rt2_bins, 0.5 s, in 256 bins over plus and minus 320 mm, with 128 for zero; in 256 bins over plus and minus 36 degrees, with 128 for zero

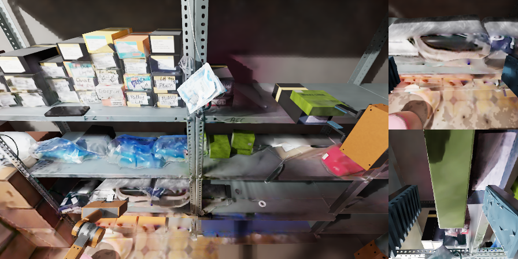R 526 -463 84, 98 21 -1, -1 0 -100, 53. L 537 387 -436, 75 0 -67, 1 -100 2, 88. Base. Camera 59 -1 367, 81 0 -59, 0 -100 1

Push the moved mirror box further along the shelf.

0 140 131 119 127 127 85 102 128 128 128 128 128 128 0 128 128 128
